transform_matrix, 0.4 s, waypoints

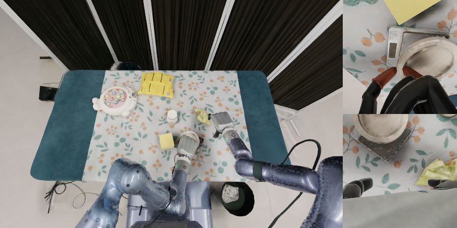R 450 -222 125, -5 25 -97, 98 19 0, 84, tips -14 72 140, -22 145 144, -27 74 91, -40 77 73, -56 76 66. L 348 -98 76, -1 -35 -94, 95 -30 10, 9, tips 21 90 122, 46 101 148, 35 73 86, 44 77 67, 58 79 57. Camera 218 -13 847, 39 0 -92, 1 -100 0
right matrix: -0.183 0.982 -0.045 0.450 0.950 0.188 0.251 -0.222 0.255 0.003 -0.967 0.125; gripper: 0.084; thumb: -0.014 0.072 0.140; index: -0.022 0.145 0.144; middle: -0.027 0.074 0.091; ring: -0.040 0.077 0.073; little: -0.056 0.076 0.066
left matrix: 0.317 0.948 -0.015 0.348 0.886 -0.302 -0.352 -0.098 -0.338 0.098 -0.936 0.076; gripper: 0.009; thumb: 0.021 0.090 0.122; index: 0.046 0.101 0.148; middle: 0.035 0.073 0.086; ring: 0.044 0.077 0.067; little: 0.058 0.079 0.057

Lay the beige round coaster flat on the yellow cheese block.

right matrix: -0.187 0.981 -0.045 0.476 0.948 0.192 0.254 -0.175 0.258 0.005 -0.966 0.124; gripper: 0.082; thumb: -0.014 0.071 0.141
left matrix: 0.269 0.963 0.013 0.351 0.901 -0.247 -0.356 -0.059 -0.340 0.108 -0.934 0.112; gripper: 0.000; thumb: 0.021 0.089 0.123; index: 0.046 0.102 0.148
